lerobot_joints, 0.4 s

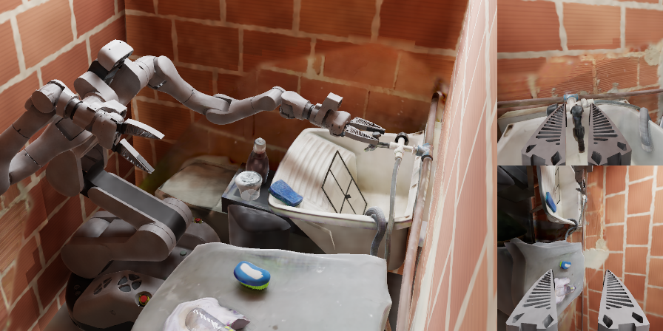R joints -99 -46 124 -167 28 -38 70, 328 -344 292, 94 -2 -35, 35 -3 94, 119. L joints 12 24 15 -91 -27 38 3, 867 200 149, 98 -18 -10, -19 -98 -9, 56. Camera 983 -1406 1088, -28 78 -56, 94 34 0
{"right_j1.pos": -99.5, "right_j2.pos": -46.1, "right_j3.pos": 124.1, "right_j4.pos": -167.5, "right_j5.pos": 28.0, "right_j6.pos": -37.5, "right_j7.pos": 70.0, "right_grip.pos": 99, "left_j1.pos": 11.6, "left_j2.pos": 23.8, "left_j3.pos": 14.8, "left_j4.pos": -91.0, "left_j5.pos": -27.3, "left_j6.pos": 37.9, "left_j7.pos": 2.6, "left_grip.pos": 47}

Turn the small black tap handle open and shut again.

{"right_j1.pos": -99.5, "right_j2.pos": -46.1, "right_j3.pos": 124.1, "right_j4.pos": -167.5, "right_j5.pos": 28.0, "right_j6.pos": -37.5, "right_j7.pos": 70.0, "right_grip.pos": 99, "left_j1.pos": 11.5, "left_j2.pos": 23.9, "left_j3.pos": 14.9, "left_j4.pos": -91.0, "left_j5.pos": -27.3, "left_j6.pos": 37.9, "left_j7.pos": 2.7, "left_grip.pos": 38}
